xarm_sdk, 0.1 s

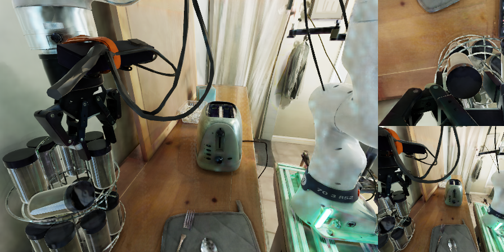R 506 291 236, -3 -1 -100, 9 100 -2, 56. Camera 247 516 416, 29 -85 -43, -95 -32 -2
arm.set_servo_cartesian([506.4, 290.8, 236.3, -179.0, -1.5, 174.6])
arm.set_gripper_position(540)

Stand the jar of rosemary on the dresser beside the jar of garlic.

arm.set_servo_cartesian([506.4, 290.7, 231.4, -180.1, -0.3, 174.6])
